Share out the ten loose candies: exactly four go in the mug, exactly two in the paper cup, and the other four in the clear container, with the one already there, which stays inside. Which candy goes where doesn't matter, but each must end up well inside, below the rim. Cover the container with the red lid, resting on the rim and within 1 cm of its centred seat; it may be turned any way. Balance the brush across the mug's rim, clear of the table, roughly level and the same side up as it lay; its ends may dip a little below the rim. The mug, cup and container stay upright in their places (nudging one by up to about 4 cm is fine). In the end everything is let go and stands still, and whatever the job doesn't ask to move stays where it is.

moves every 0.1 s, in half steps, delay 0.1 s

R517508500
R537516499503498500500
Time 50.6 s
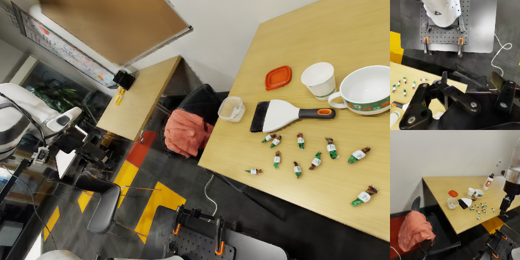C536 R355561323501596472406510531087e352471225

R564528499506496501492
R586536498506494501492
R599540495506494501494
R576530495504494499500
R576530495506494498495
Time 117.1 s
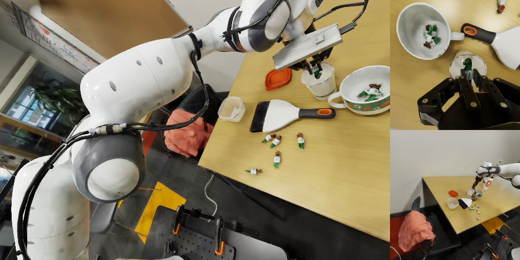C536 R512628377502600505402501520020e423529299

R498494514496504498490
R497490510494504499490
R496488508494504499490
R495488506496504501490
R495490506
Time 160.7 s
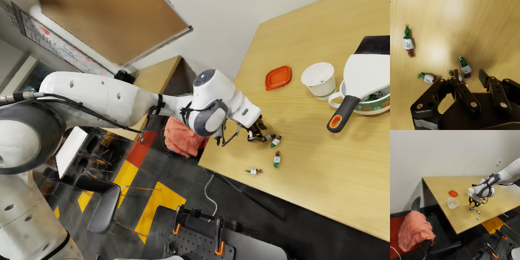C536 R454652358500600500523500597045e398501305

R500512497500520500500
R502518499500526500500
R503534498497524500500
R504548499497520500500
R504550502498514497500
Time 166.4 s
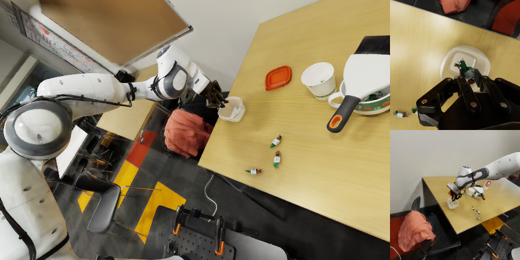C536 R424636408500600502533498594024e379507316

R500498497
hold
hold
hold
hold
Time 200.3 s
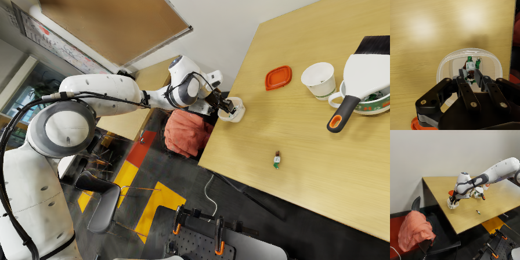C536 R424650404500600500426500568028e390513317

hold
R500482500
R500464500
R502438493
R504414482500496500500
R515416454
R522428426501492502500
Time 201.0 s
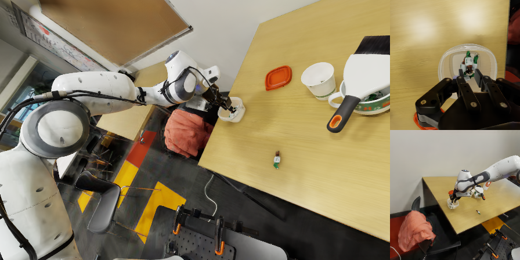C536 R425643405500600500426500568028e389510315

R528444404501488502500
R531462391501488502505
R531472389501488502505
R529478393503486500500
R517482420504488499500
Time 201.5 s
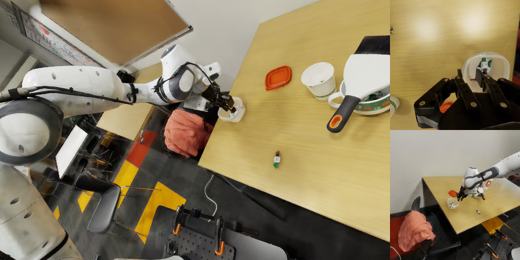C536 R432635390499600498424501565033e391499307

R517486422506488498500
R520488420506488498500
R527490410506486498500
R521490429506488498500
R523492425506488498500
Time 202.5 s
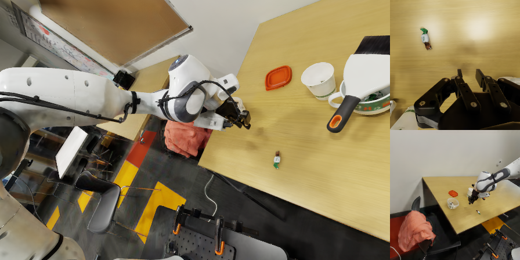C536 R444636363498600497419500558033e396491295

R527504417508486497500
R521502434508488497500
R521506432506488498500
R523508430505488496500
R525514424506488495500
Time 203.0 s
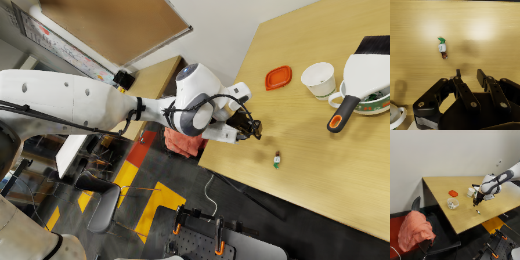C536 R449639350498600497416500554038e399489291

R520508440506490495500
R519514446506490495500
R515518454506490495500
R514522459506490495500
R513526465505490496500
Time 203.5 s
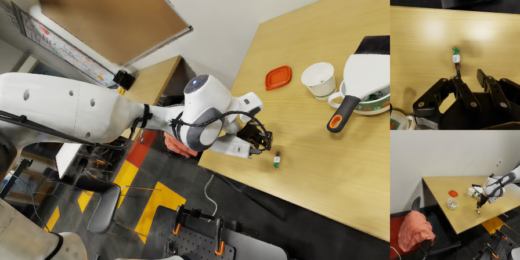C536 R454643339498600498414500552038e402490289

R513526470505490496500
R512522479505492496500
R509522486505492496500
R507520492506492495500
R506522495506492495500
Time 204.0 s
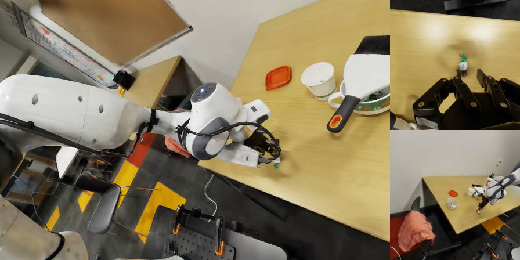C536 R455647334498600497413499550038e405491288

R505522496506492495500
R505522496506492498500
R503518498506494498500
R504512502506494498500
R505506506506494495500
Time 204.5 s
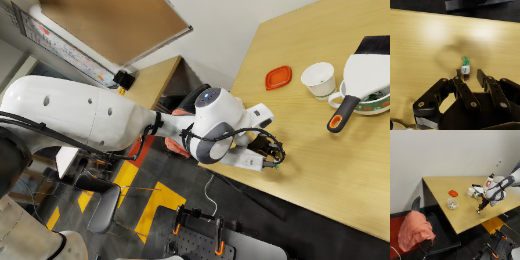C536 R456650332498600497413499549038e406493289

R504504509506494495500
R504502509506496495500
R503504508508496497500
R501504504506496498500
hold
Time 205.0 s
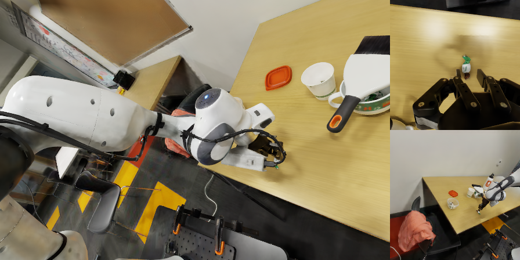C536 R456651333499600499412500547038e407493289

R498500497
hold
hold
hold
hold
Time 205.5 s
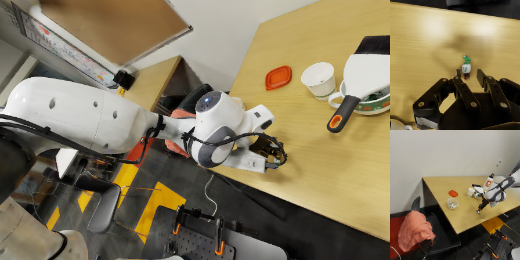C536 R456651333500600500411499546038e408494288

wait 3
R500510497500498500500
R500522497500496500500
R502538499
R503552500
R502554503
R504550505
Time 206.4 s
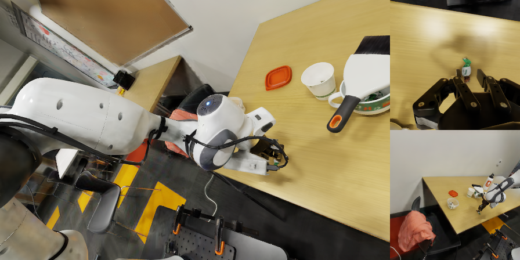C536 R455654332500600500411499545038e409495289

R509536508
R512524509
R513516510
R512512509
R509512508
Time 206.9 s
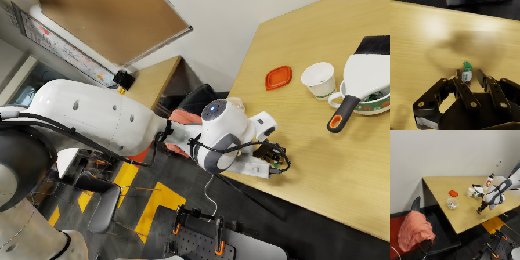C536 R455658332499600500411499545038e411498291

R509512508
R508512507498500501462
R505510504498500501462
R504508502498500501465
R500502500498500501474
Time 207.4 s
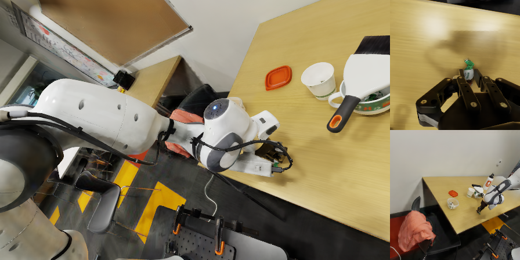C536 R456660333500600501411500545022e412499291

R499500498498500501481
R498500497498500501481
R498500497498500501481
R498500497
R498500497
R498500497
R498500497
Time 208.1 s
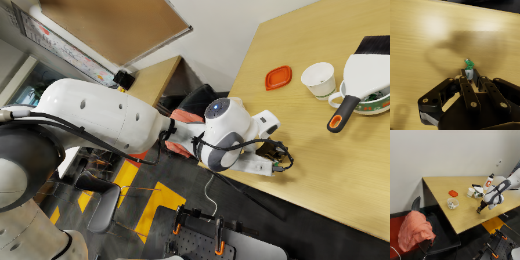C536 R456660333500600500411499545019e412500292

R496480501500496500490
R494462502500492500490
R481432534500478500490
R468404567500464500490
R461400587502460499490
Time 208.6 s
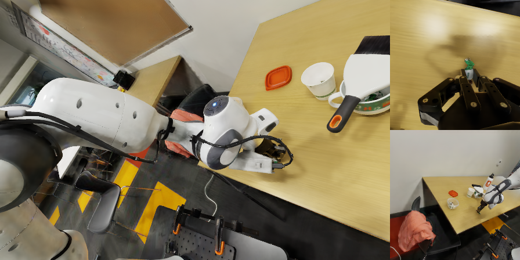C536 R456659334499600500409499541019e411499291

R457408593502460499490
R457424585500464497490
R467448560500472497490
R470458560500474497490
R469462566500472500490
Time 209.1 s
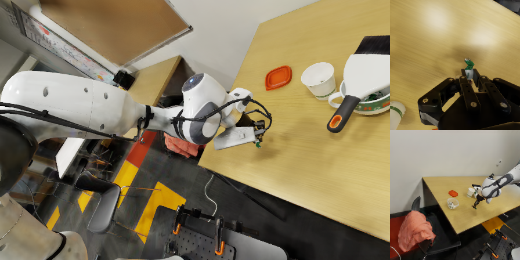C536 R449645351499600500401499517019e404493291

R466458578500468500490
R472462566502474499490
R471466572502472499490
R468470574502470499490
R464470585502468499490
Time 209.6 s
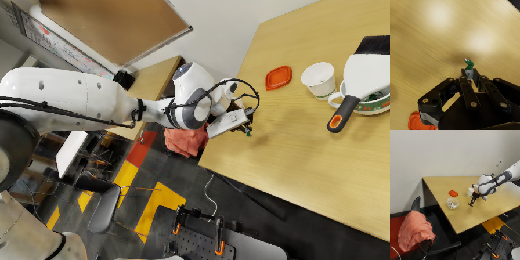C536 R443640363499600500400499499019e402493293

R470476573502474499490
R468482577500474500490
R469488581500470500490
R464488592500468500490
R472492579502474499490
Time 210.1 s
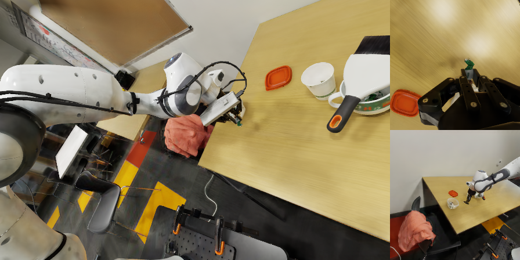C536 R437636376499600499402499481019e400494296

R470496583502474499490
R468498587502470499490
R462498596502466499490
R467500583502474499490
R467508585500472500490
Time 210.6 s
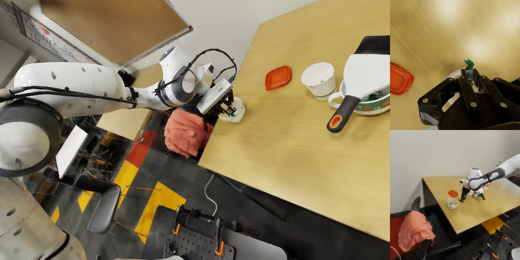C536 R432635389499600499407499464019e399499302

R466516588500470500490
R466520594500468500490
R471518577503476500490
R479532558503482500490
R486540541503486500490
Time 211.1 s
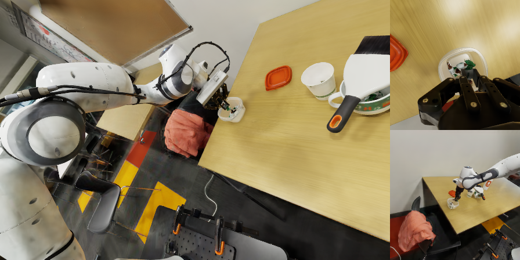C536 R426637402500600499414499449019e399506308

R489544531502488499490
R489540528503488500490
R487530530503490500490
R489522528504494499490
R489518526504496499490
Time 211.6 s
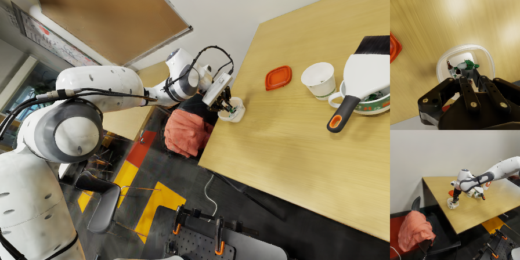C536 R426644404499600498417498445019e400512311

R488516524
R490516523
R490518523506496498490
R490516523506496498490
R490512523506496498490
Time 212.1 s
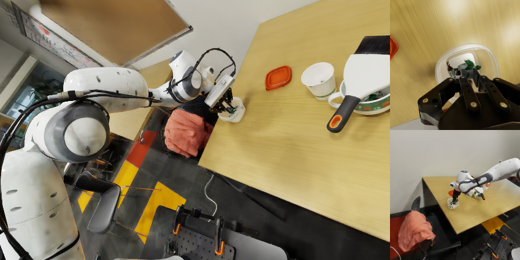C536 R426647404499600497417497444019e400514312

R491506524506498498490
R491502524506498498490
R491500524506498498490
R491500524506498498490
R490500523506498498490
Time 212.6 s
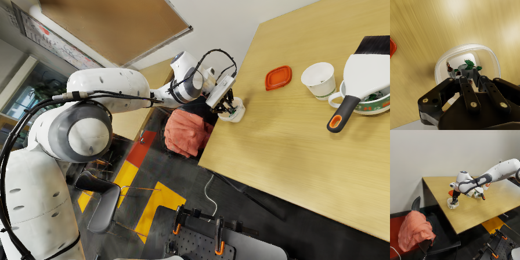C536 R426649404498600497417497444019e400516313

R492500519506498498490
R494502512
R501502504
hold
hold
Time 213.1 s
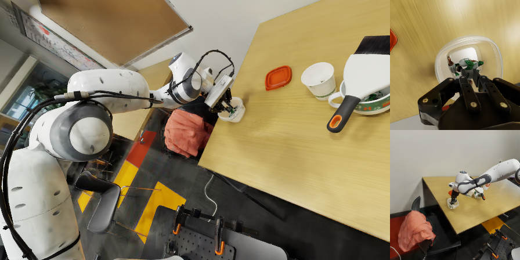C536 R424649407500600499418499443019e399516314

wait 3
R497498500
R497498500
R497498500
hold
R497498500500500500514
R497498500500500500509
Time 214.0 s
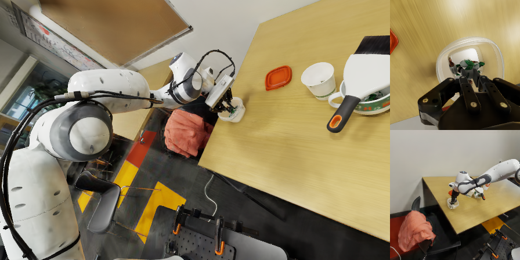C536 R425649407500600500418499443019e399516314

R497498500500500500509
hold
hold
hold
hold
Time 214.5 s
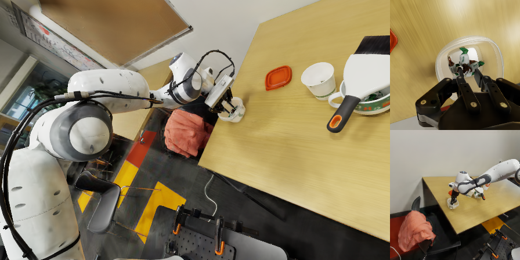C536 R425649407500600500418499443028e399516314

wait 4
R500482497
R500464497
R509438498502494499500
R515416496502486499500
R540424493502478499500
R562440489499472498500
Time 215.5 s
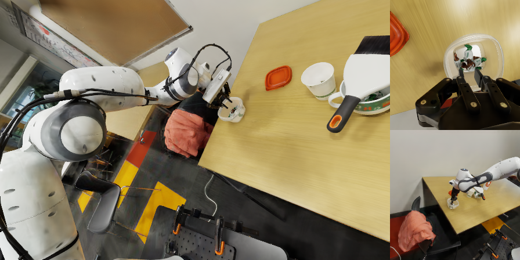C536 R427642410502600503420503441028e399513312

R573460487500472500500
R582482493500470500500
R587496499502468499500
R590506507502466499500
R563512510500476500500
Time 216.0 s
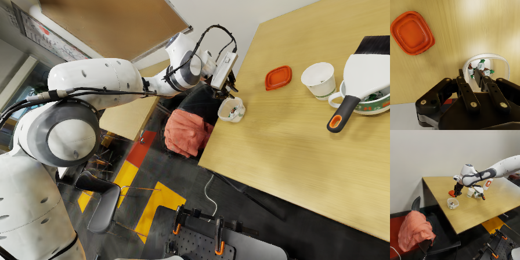C536 R442634409504600506431507428028e403511308

R565522513500476500506
R572528516500472497506
R587532519502468496505
R569528515502476499500
R574534515502476499500
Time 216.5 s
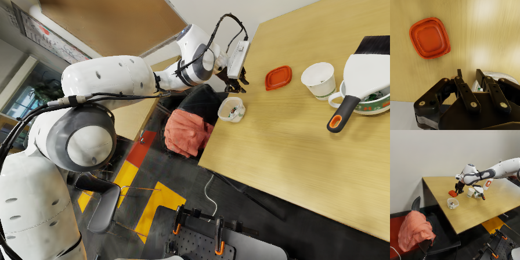C536 R455636410505599510444511418034e408517308

R579538515502474499500
R587540519503472498500
R569534515502478499500
R565540513502480499500
R558540511502480499500
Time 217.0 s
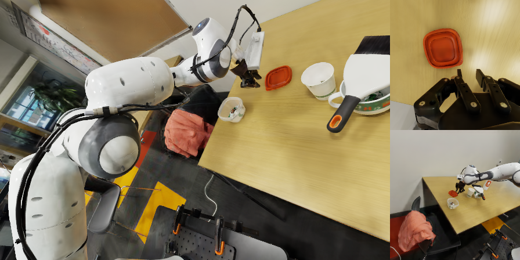C536 R468640412505599514457515411034e414526308

R554540512502480499500
R552538509500484500500
R545536506500486500500
R539530505500490500500
R532528503500492500500
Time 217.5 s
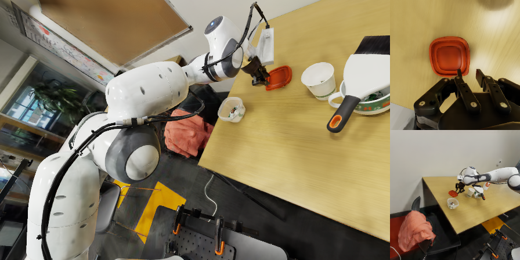C536 R475645414505599516466517407034e416535309

R527528500498492501500
R523528498498492501500
R522528496498492501500
R522530496498494501500
R518524494
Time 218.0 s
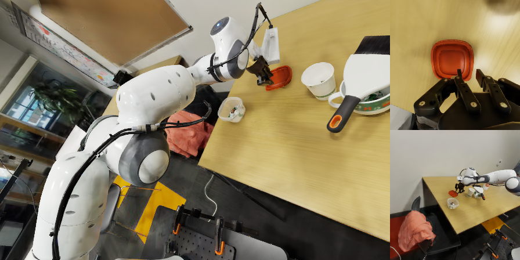C536 R478648415505598518472518406034e417541309

R515520494
R514514492
R512510493
R511510492
R511510492
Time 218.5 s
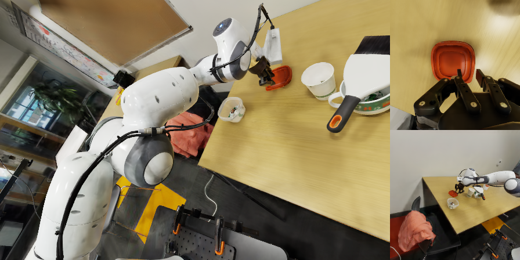C536 R479650415505598518473519406034e417544309

R511510492
R508508494
R503506498
hold
R497498502
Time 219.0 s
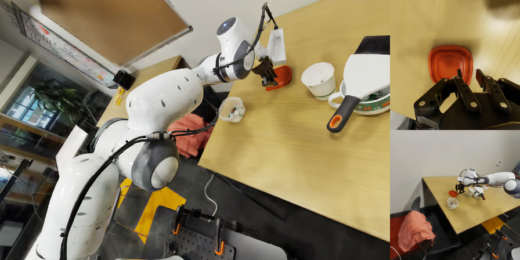C536 R480651414504598517472517405034e418546309

R497496502
R498496501
hold
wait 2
R496512501499502498500
R494524502499506498500
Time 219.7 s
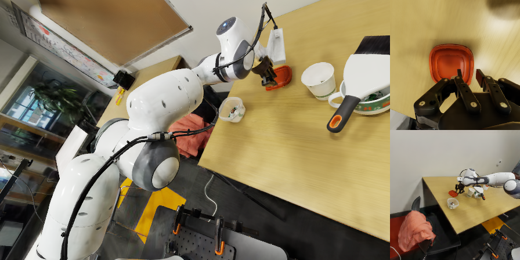C536 R480651415504598517473517405034e418547309

R496540501499508498500
R501552502500508497500
R507548502500508497500
R511540504502508496500
R512524506502508496500
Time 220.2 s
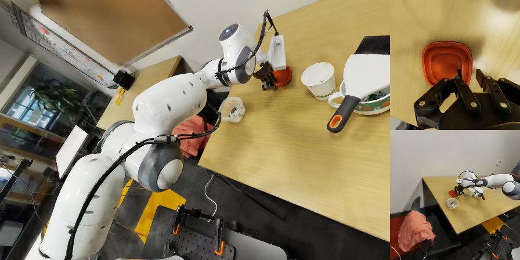C536 R478658414503599516472516405034e417550309

R512512506502506496500
R512508506502506496500
R510506503502506496500
R507506502500506497500
R507506502500506497500
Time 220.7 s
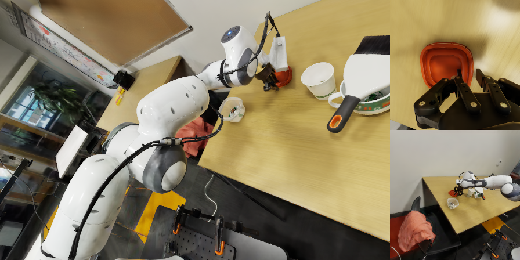C536 R478659415503599516472517406034e416553310

R507506502500504497466
R504506502500504497466
R503508500502502499468
R499510498500502500475
R499510498500500500476
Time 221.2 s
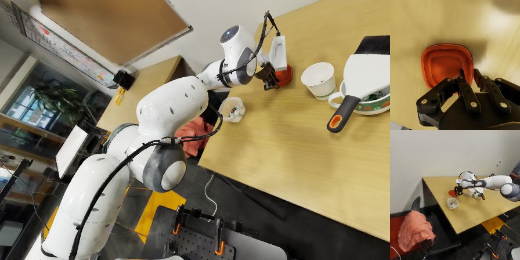C536 R480659415505599516470517406024e416554310

R499510498500500500476
R499510498
R499510498
R499510498
R498510497
R498500497
R498492497
R495470496501504502490
R492448496
R474420489501508502490
R458392481498510501490
